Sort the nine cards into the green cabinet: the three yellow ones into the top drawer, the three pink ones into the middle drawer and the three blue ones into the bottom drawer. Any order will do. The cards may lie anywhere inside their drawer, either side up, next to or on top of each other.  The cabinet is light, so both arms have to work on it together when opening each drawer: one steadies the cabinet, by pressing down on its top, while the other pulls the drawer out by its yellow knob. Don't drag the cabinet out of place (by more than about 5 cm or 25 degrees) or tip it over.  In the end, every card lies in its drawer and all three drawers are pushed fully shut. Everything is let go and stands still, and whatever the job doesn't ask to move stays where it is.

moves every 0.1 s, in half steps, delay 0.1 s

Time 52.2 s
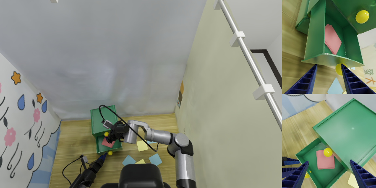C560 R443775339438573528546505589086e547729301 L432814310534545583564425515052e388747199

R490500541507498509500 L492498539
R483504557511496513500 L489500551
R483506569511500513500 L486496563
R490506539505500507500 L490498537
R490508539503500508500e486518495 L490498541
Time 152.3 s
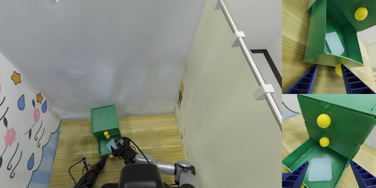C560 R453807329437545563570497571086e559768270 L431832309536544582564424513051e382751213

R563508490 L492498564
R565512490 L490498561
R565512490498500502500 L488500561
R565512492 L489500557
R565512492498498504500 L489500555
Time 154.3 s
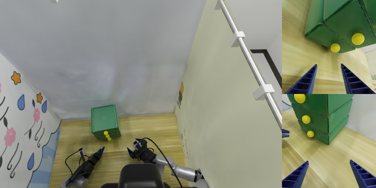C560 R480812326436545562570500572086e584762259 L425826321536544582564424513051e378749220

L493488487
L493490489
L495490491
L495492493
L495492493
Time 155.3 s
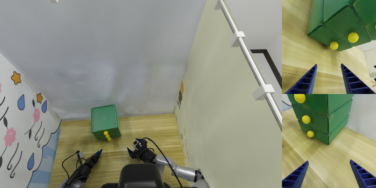C560 R480812326436545562570500572086e584762259 L422822316536544582564424513051e376743217

hold
hold
hold
hold
hold
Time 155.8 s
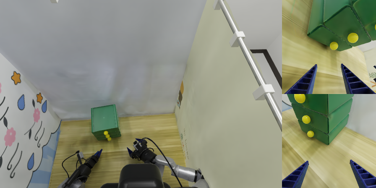C560 R480812326436545562570500572086e584762259 L422822317536544582564424513051e376743217

hold
hold
hold
hold
hold
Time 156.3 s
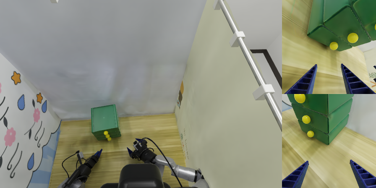C560 R480812326436545562570500572086e584762259 L422822317536544582564424513051e376743217

done
